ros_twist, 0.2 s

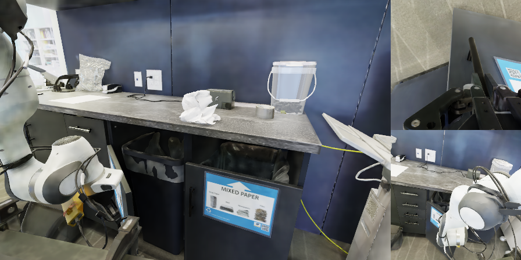R 495 156 -301, 23 -17 -96, 59 81 0, 13. Camera 14 -229 226, 93 20 -32, 22 -98 2

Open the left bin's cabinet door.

twist: {linear: {x: 0.001, y: 0.002, z: 0.000}, angular: {x: 0.00, y: 0.00, z: 0.00}}
gripper: {position: 0.000}
